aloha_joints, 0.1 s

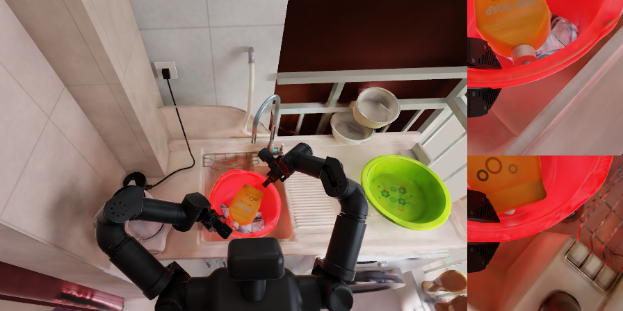R joints 57 -158 -36 -83 -127 40 6, 540 -132 177, 15 21 -97, 65 -76 -6, 26. L joints 41 140 32 -142 30 27 -28, 329 108 179, 20 -23 -95, -65 69 -30, 22. Camera -87 44 1366, 56 -1 -83, -3 -100 -2
[0.713, 2.441, 0.563, -2.473, 0.529, 0.470, -0.483, 0.20, 1.003, -2.750, -0.631, -1.457, -2.211, 0.698, 0.110, 0.24]

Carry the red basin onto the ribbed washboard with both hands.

[0.610, 2.412, 0.586, -2.481, 0.571, 0.424, -0.567, 0.00, 0.924, -2.740, -0.638, -1.467, -2.227, 0.762, 0.127, 0.00]
